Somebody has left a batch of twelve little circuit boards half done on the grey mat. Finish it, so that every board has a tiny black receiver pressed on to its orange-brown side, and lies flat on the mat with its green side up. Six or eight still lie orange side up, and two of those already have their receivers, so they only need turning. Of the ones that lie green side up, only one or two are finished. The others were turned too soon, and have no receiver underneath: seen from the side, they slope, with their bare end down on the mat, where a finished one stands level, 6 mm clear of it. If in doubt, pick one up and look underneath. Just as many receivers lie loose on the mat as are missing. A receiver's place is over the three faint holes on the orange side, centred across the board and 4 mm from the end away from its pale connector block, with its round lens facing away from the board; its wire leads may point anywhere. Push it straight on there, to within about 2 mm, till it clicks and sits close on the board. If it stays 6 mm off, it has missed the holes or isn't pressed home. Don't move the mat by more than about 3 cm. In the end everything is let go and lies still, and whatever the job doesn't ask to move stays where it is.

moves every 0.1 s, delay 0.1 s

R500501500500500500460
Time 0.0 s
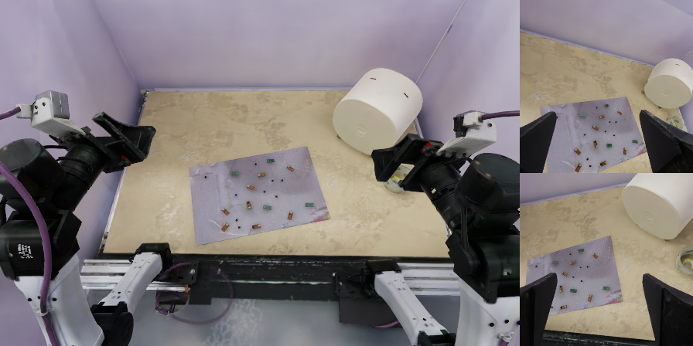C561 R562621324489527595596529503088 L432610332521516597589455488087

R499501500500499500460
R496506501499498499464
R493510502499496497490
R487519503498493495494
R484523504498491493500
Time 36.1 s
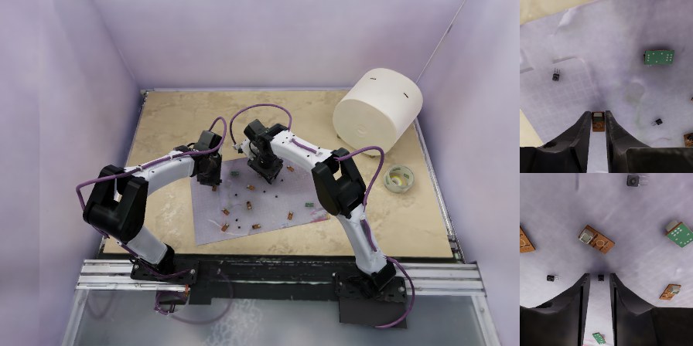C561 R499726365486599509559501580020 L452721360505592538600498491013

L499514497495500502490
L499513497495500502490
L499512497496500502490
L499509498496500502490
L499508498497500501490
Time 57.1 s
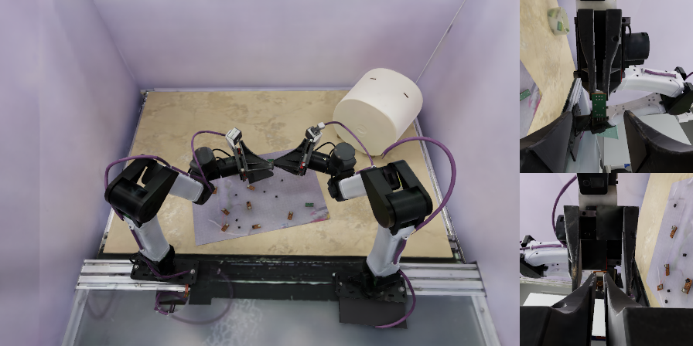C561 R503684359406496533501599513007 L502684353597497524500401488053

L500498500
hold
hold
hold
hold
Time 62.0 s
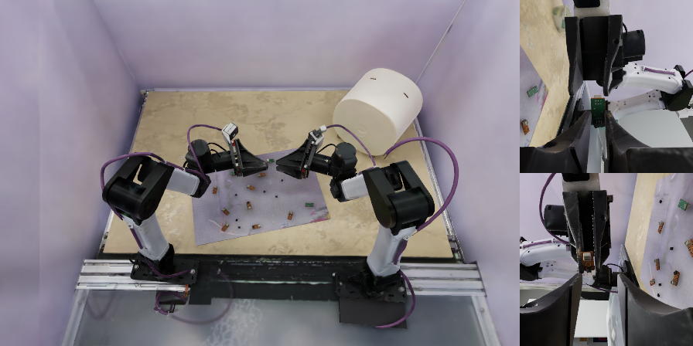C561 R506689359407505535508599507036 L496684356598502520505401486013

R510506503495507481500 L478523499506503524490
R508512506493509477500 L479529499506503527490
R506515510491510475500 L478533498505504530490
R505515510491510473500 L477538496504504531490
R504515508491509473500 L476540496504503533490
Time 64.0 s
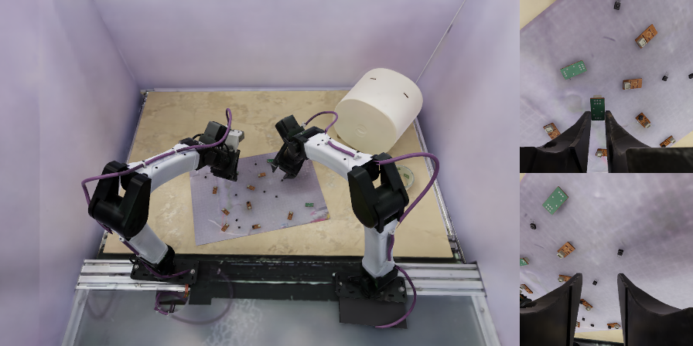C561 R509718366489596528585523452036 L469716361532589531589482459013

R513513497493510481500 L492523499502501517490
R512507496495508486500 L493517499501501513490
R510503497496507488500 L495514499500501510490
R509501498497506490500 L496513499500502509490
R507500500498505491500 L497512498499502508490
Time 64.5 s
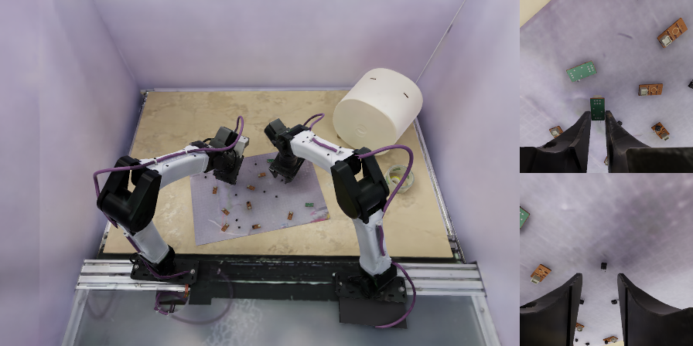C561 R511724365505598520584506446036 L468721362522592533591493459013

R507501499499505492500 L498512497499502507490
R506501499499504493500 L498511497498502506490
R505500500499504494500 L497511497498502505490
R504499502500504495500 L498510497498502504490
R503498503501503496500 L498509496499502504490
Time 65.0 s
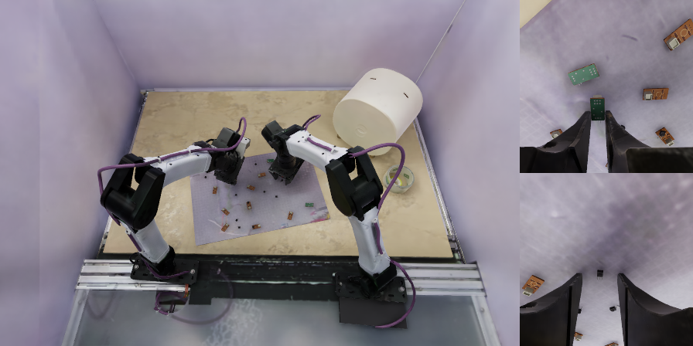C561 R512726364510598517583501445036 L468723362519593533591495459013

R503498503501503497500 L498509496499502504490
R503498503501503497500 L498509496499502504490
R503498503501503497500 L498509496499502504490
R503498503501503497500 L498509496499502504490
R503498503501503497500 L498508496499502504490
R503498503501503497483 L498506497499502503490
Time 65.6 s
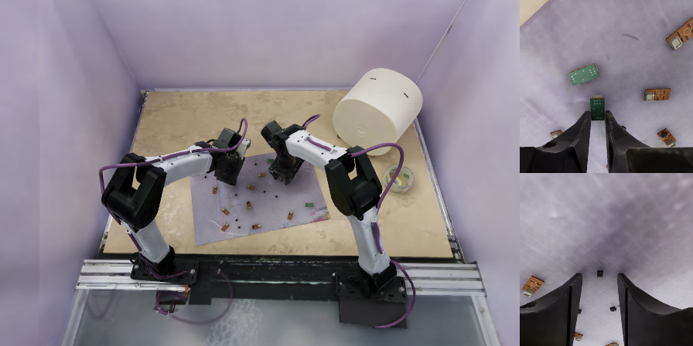C561 R512726364510598517583501444036 L468724361518593532591497458013

R503498503502503497483 L498504498
R502498503502502498488 L498502499
R501498502 L499501499
R500498501
R500498501
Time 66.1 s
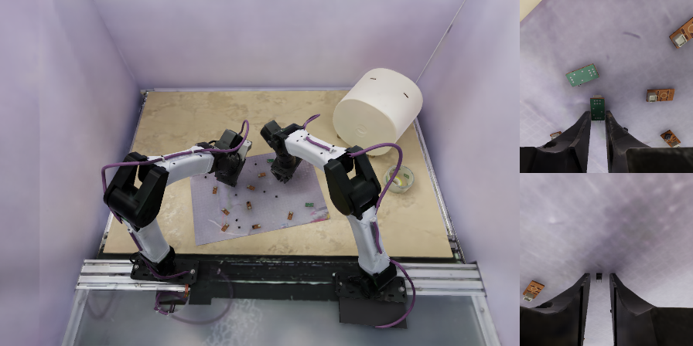C561 R512726365513598518582499442020 L468724361517593532590498457013

R500498501
R500498501
R500498501
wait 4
R499499499500500500495 L500500499499500500514
R499499500500500500495 L500500499499500500514
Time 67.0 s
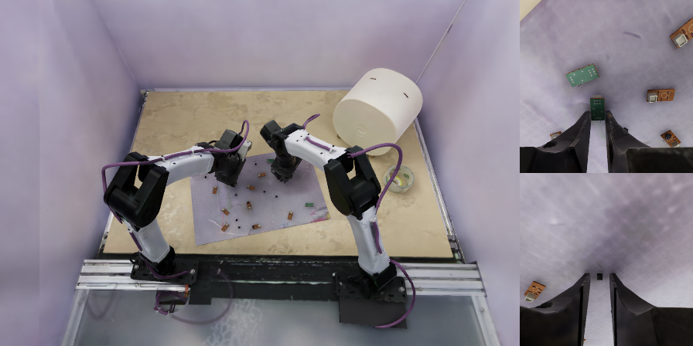C561 R513726365514597518582499442019 L468724361517593532590499457013

R499499500500500500495 L500500499499500500513
R499499500500500500495
R500500499500500500495
R500501498499500500495
R500501499499500500495
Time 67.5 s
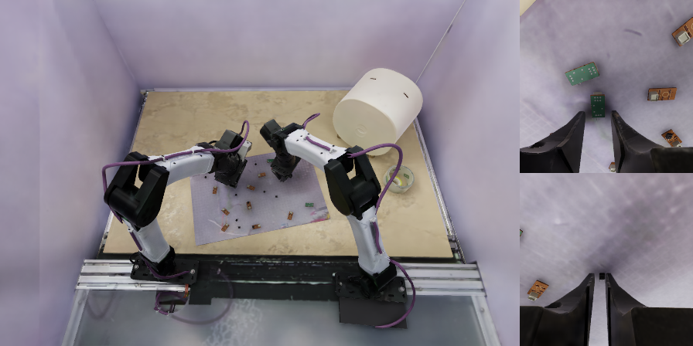C561 R512725366513597519582500442009 L467725361516594531590499457025

R500501499499500500495
R500501499500500500495
L500499502
L501499502
hold
R501500499499500500508 L501498501
L501498502
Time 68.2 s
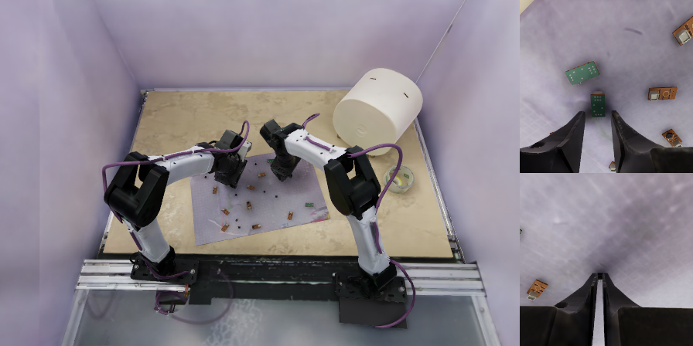C561 R512725366514597519582500442005 L467725361516594531590499457025

R500496499 L501494501
R500493499 L501491501
R500486497 L500484501
R500480496500499501500 L500478500
R501475489501497501500 L500471500
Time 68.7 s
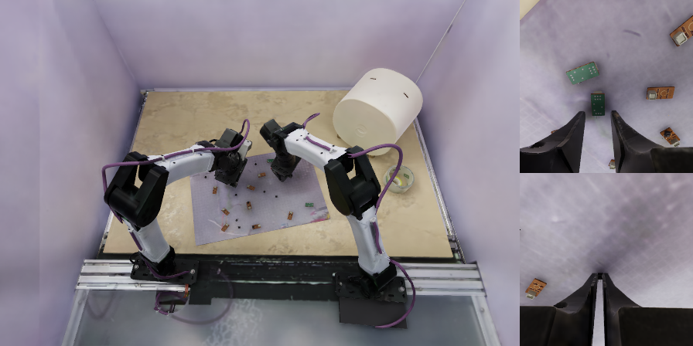C561 R513724365514597518582498442005 L468723361516594530590499457025

R501470483501495502500 L500466499
R502466470502492502500 L498466498
R505466459502489503500 L498466498
R505474467502490502500 L498474497
R504482467502489503500 L498480497
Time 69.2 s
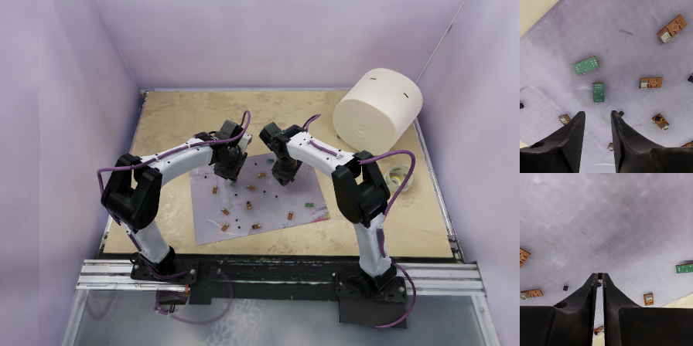C561 R514717354513597518585498448005 L468715362515594530590499457025

R503489467502489503500 L498485497
R505494464501489503500 L499486497
R502493463503488504500 L500485499503499498500
R497492469504488506500 L500486500503499498500
R498494474504489506500 L501486501504499498500
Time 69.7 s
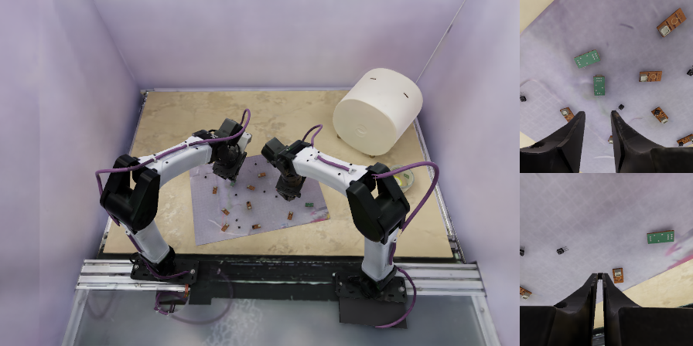C561 R516717340512597519591497458005 L467714361514595528590499457025

R497497478503490505500 L501486501504500497500
R497499483503492505500 L501486501504500497500
R497501485503493505500 L501488501503500497500
R497499490503494505500 L500493500
R496499493503495505500
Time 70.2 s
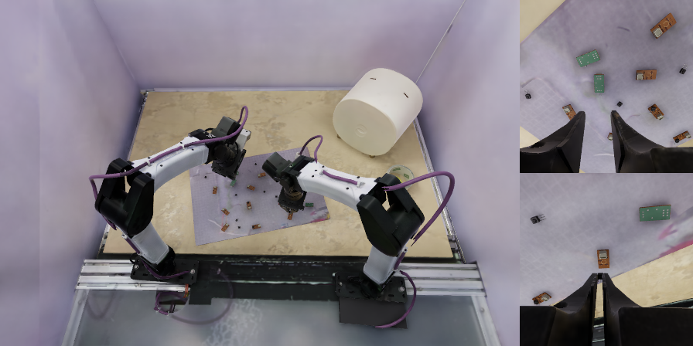C561 R517719332510597521594498465005 L468710361517593532590499457025

R496500496503496505500 L500504499
R496502496502496504500 L500504499
R497500496502496504500 L500504499
R496500498502497504500 L500504499
R497502499502497504500 L500504499
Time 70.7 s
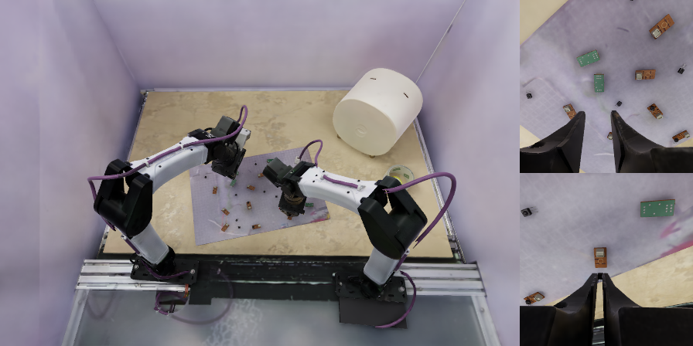C561 R516721331508597522594499467005 L468710361517593532590499457025

R497501499502497504500 L500504499
R497500499501497504500 L500503499
R497499500501497503500 L500503499
R496498500501498503500 L500503499
R497498499501498503500 L500503499
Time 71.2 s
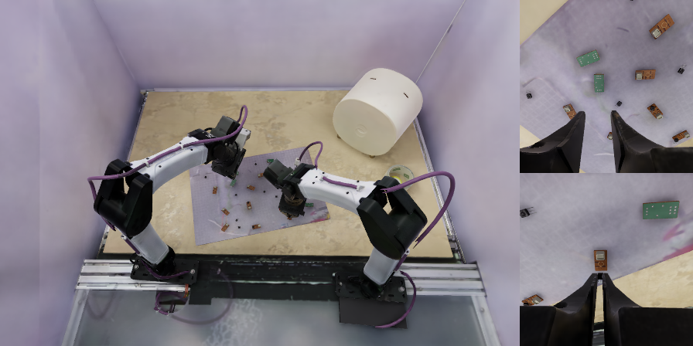C561 R516722331508597522594500467005 L468710361517593532590498457025

R497498499501498503500 L500503499
R497498499501498503500 L500503499
R498498499501498503500
R498498499501498503500
R498497500501498502500
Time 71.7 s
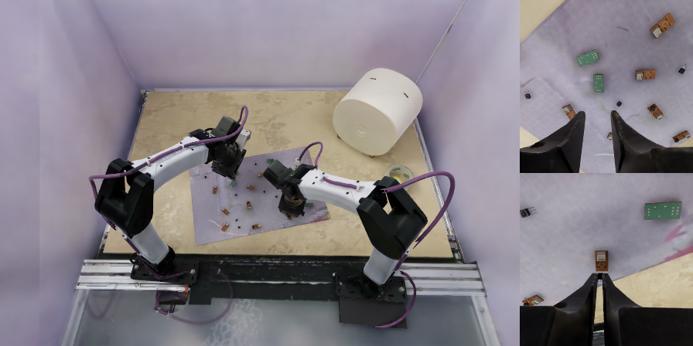C561 R516722330507597522595501468005 L468710361517593532590498457025

R498496501
R498497501
hold
hold
hold
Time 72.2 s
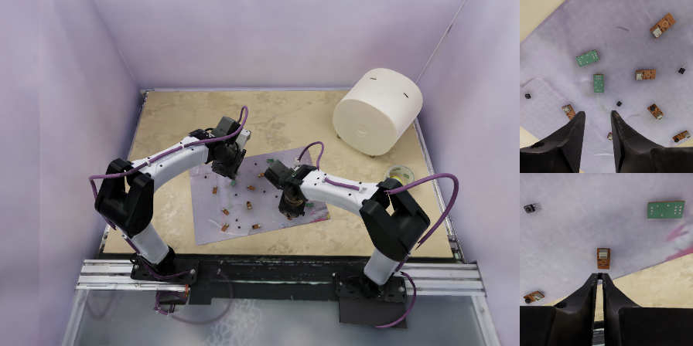C561 R516721330505597523595503469005 L468710361517593532590498457025

R500500500500500500490
hold
R501502500
R501503500499500499496
R502506499
R503508498498500497496
R503510498497500497496
R504512497497500496496
R504514497496500496496
R505515497496500495496
R505515497496500496496
R504513497496501496496
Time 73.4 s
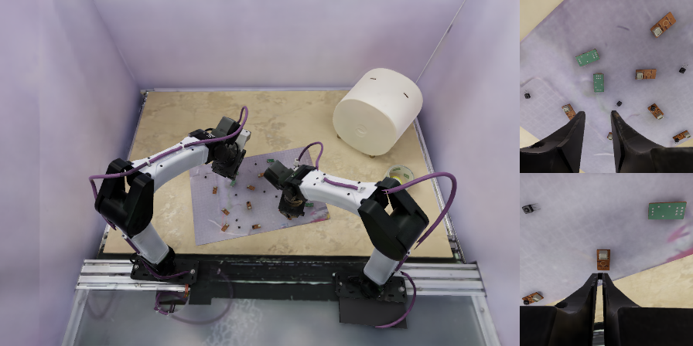C561 R516723330506597522595502470005 L467711361517593531590498457025

R504511497497501497496
R504510498497501497496
R503510498497501497496
R504510498497501497496
R503509498497501497496
R502506498
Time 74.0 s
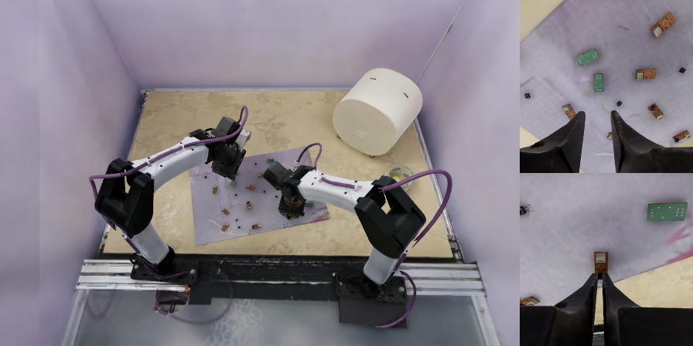C561 R516724330507597522595500470005 L467711361517593531590498457025

R502506498
R502505498
R502505498
R501503498
hold
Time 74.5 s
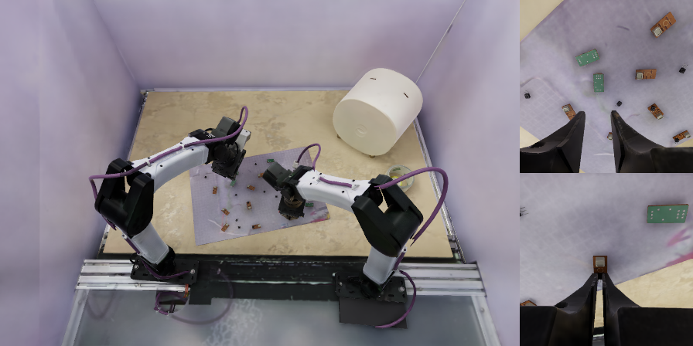C561 R516725330508598521595499470005 L467711361517593531590498457025

R501501498
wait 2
R500501498
R500502497
R501504496498500499497
R503506495
R503507494497500499496
R504508494497500498497
R504508494497500498497
R504508494497500498497
R504508494497500498497
R504508494497500498497
R504508494497500498497
R504508494497500498497
R504508494497500498497
R504508494497500498497
R504508494497500498497
R504508494497500499497
R503505495498500499514
R502503496499500500507
R500495499501500502505
R497485504504500504500
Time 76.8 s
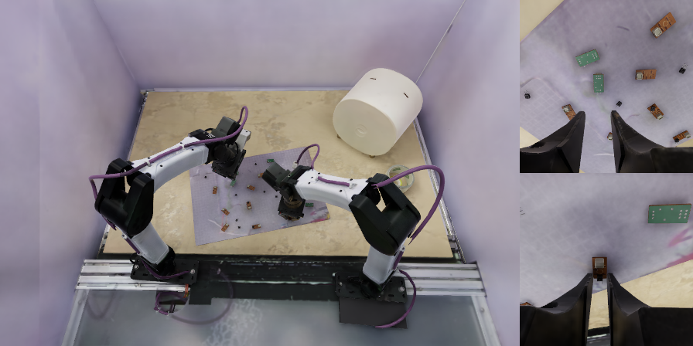C561 R516726329509598519595498470013 L468711361517593531590498457025

R497483504505500504500
R496482505505500505500
R496482505505500505500
R497483505505500504500
R497484505505500504500
R497484505505500503500
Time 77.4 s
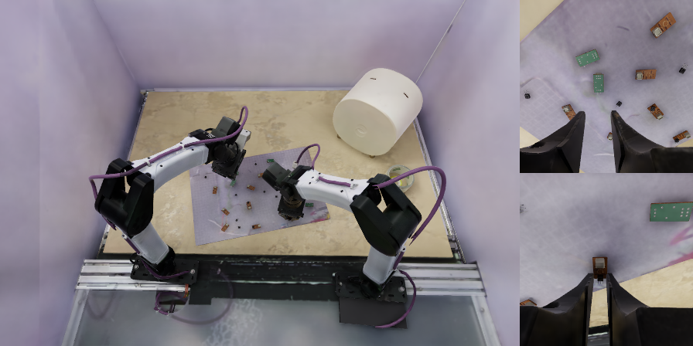C561 R516725329507598519595499470013 L468711361517593531590498457025

R499486507506500502513
R501492507506500500513
R504499510506501497511
R507504512506501495500
R507504512506501494500
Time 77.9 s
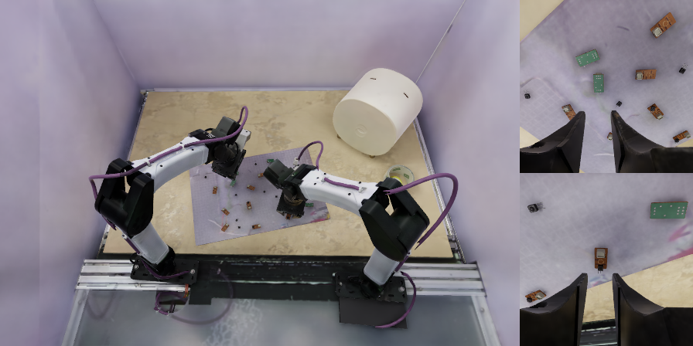C561 R516721331505597524595503470026 L468711361517593531590498457025

R507506512506501494500
R506508511505501494500
R505511509504501495500
R505513507502501495500
R504514506501500495500
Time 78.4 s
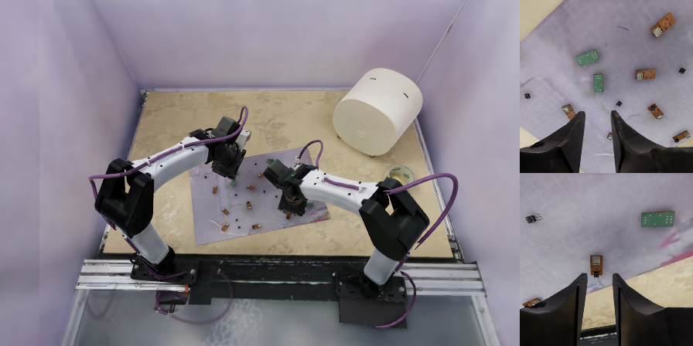C561 R517721333508596527595501469026 L468711361517593531590498457025

R504515504501500495500
R503514504501500495500
R503512505501500496500
R503512505501500496500
R503511505501500496500
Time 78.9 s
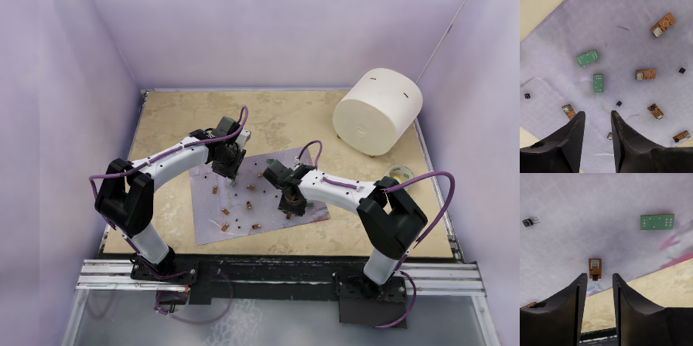C561 R517722333510596527595499469026 L468711361517593531590498457025

R503511505501500496500
R502509504501500497500
R501505503
R500501502
hold
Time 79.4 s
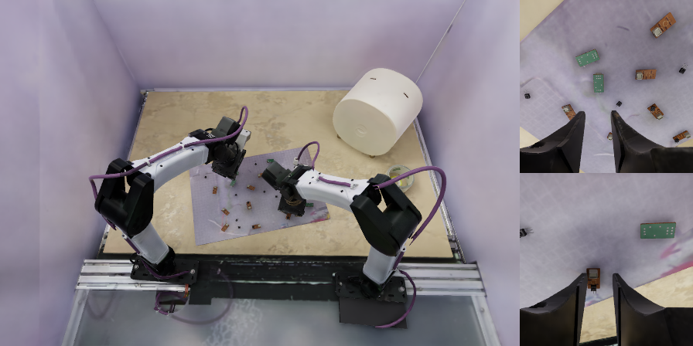C561 R518725334513595528595497469026 L468711361517593531590498457025

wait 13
R500500499
R499500501500500501500
R497500501
R496500502501500502500
R496499503
R496500503
R496499503
R496499503
R496499503
R496499503
R496499502
R497499502
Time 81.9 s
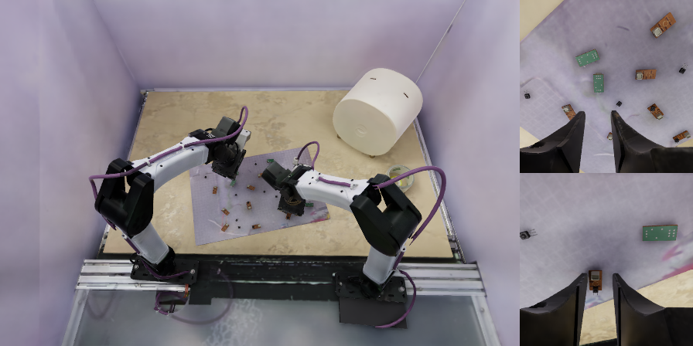C561 R517725334512595529595497469026 L468711361517593531590498457025

R497500501
R498500501
hold
hold
hold
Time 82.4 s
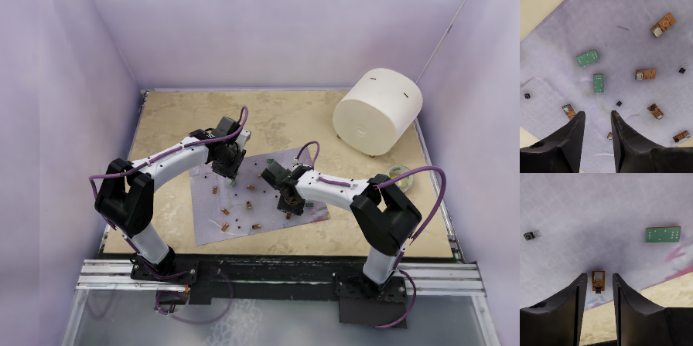C561 R517725335511595529595498469026 L468711361517593531590498457025

R499500500500500501474 L500499500500500500528
R500500500500500501474 L500499500500500500528
R500500500500500500484 L500500500500500500520
R501500500500500500494
R501500499500500500494
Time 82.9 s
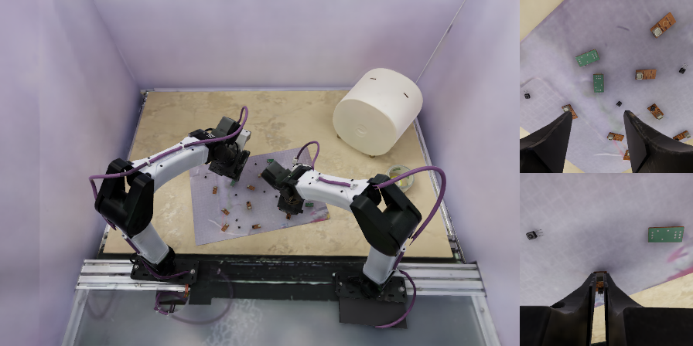C561 R516725335511595529595499469007 L468711361517593531590498457053

R501500500500500500494
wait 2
L500499500
R501499499 L501498500500499498500
L502497499499499496500
R501495499 L504494498498499493500
R500492500 L507492498498499489500
R500485501500500502494 L508488498498498484500
R499478502501499504494 L509484499498498481500
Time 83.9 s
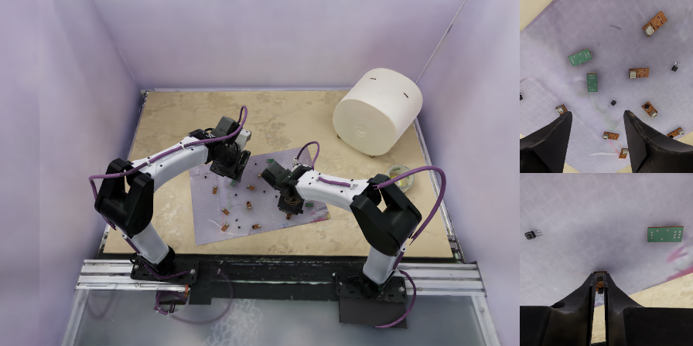C561 R517725335511595529595499469007 L469711360522593528590491457053

R497470504502498508494 L512478499498497477500
R496464507504498511494 L516474499499498474500
R496463510505497516494 L518473498498498472500
R496466512506497519494 L518474497498498472500
R494471513506495523494 L519473498497499472500
